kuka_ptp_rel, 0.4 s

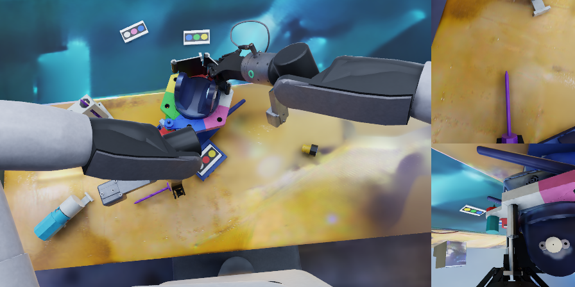R joints 95 39 -117 -99 -71 -17 15, 508 -3 173, 49 54 -68, -65 75 13, 3. L joints -98 17 136 -105 68 -56 -19, 272 129 28, -7 19 -98, 95 32 -1, 23. Camera 151 -13 854, 25 3 -97, -9 -99 -6

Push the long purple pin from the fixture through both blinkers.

R: GRIP(0.0)
L: PTP_REL {A1 -11.94, A2 11.78, A3 -5.60, A4 -10.41, A5 -2.33, A6 1.70, A7 2.56}
L: GRIP(0.0)
